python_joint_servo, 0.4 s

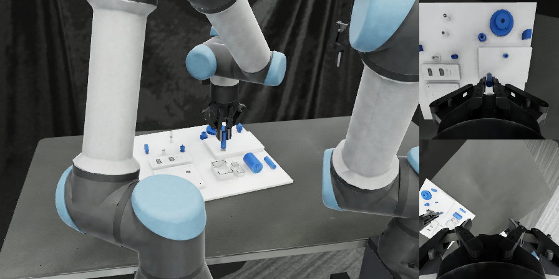R joints -204 -117 117 -89 -90 18, 323 -246 307, -1 0 -100, -67 -74 1, 85. L joints -218 -73 114 -131 -90 -46, 492 37 75, 0 0 -100, 14 -99 0, 15. Camera -603 313 661, 86 -19 -47, -21 -98 0
right.servo_j([-3.557, -2.049, 2.038, -1.546, -1.570, 0.318])
right.gripper.move(0.085)
left.servo_j([-3.797, -1.270, 1.994, -2.293, -1.572, -0.797])
left.gripper.move(0.015)

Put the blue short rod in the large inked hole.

left.servo_j([-3.796, -1.277, 1.995, -2.292, -1.572, -0.796])
left.gripper.move(0.000)
